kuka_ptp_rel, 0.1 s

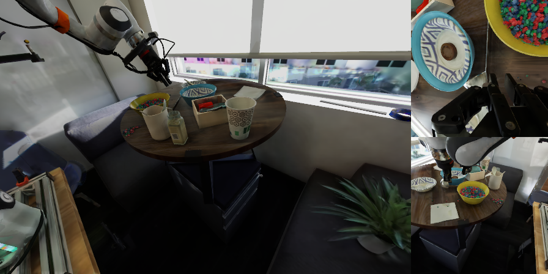R joints 49 27 -34 -101 -16 129 -4, 664 127 102, 20 -41 -89, -47 76 -46, 20. Camera 278 -525 301, 53 59 -60, 68 -72 -11

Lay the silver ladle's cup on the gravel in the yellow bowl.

PTP_REL {A1 -0.19, A2 0.38, A3 -0.02, A4 0.09, A5 0.21, A6 0.10, A7 -0.22}
GRIP(19.7)
